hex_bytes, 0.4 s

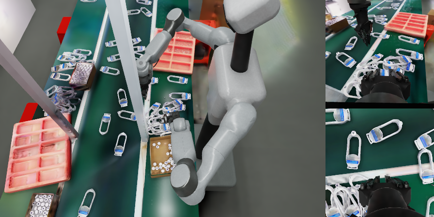R -111 1202 791, 0 100 -1, 13 1 99, 19. L 31 1171 650, -23 69 69, 95 1 31, 28. Camera 1272, 0 86 51, 100 0 0

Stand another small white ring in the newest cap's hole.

55794584F7EF7EE75CC5863B71A62A8508BB7A2AE7
